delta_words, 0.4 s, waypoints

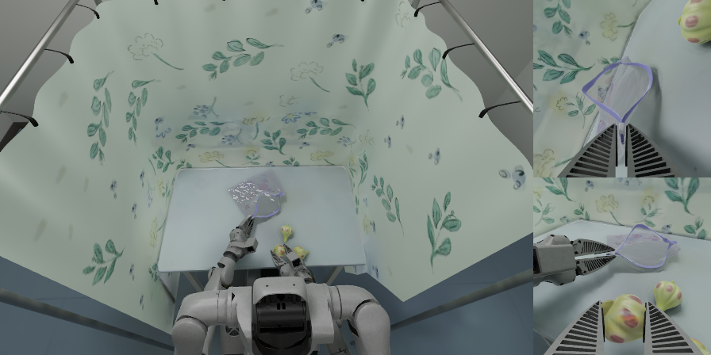R 65 1221 457, -37 53 76, 90 0 44, 54. L -63 1265 632, 31 30 90, 36 84 -40, 11. Camera 1321, 1 82 57, 100 -1 0

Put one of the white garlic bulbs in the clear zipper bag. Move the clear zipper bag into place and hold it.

R tipaway 0 close 17 L right 6 up 2 away 24 cw 15 close 11
